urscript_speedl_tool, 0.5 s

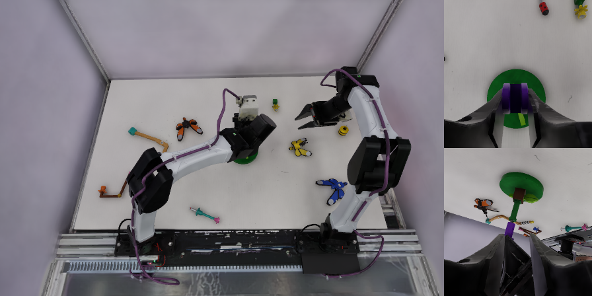R 251 785 522, -42 90 14, 22 25 -94, 30. L 54 804 514, -1 51 86, 100 -1 2, 23. Camera 968, -3 88 48, 100 3 0

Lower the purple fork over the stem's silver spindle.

speedl(in_tool([0.000, 0.000, 0.000, 0.00, 0.00, 0.00]), a=5) # right
rq_move(166) # right
speedl(in_tool([-0.001, 0.001, 0.001, 0.00, 0.00, -0.01]), a=5) # left
rq_move(255) # left
